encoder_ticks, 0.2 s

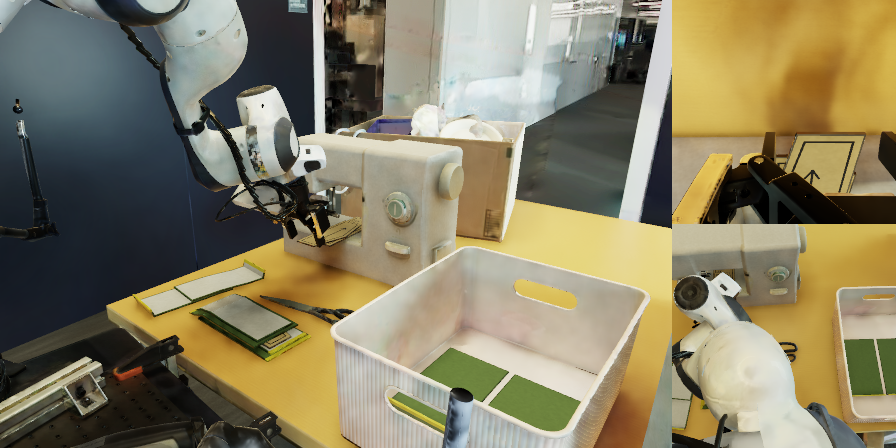R joints 4 45 15 -99 -38 160 37, 705 239 96, 36 5 -93, -17 99 -1, 75. Camera 73 -566 493, 63 70 -33, 75 -66 0
2094,2554,2216,920,1611,3873,2472,75

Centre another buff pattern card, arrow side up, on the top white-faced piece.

2096,2564,2215,930,1611,3873,2472,76
